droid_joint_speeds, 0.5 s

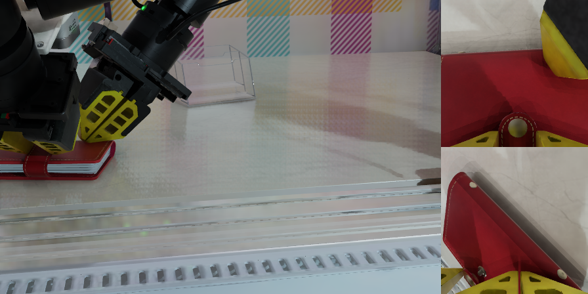R joints 57 113 63 -10 -31 48, 167 103 28, -19 63 -76, 23 -72 -66, 0. L joints -83 66 19 -28 -38 -64, 122 142 32, 63 -12 -77, -23 -97 -3, 19. Camera -390 60 180, 94 -14 -30, -15 -99 -1

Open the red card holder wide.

[0.00, 0.00, 0.00, 0.00, 0.00, 0.00, 1.00, -0.11, 0.05, -0.02, 0.02, -0.13, -0.11, 0.86]
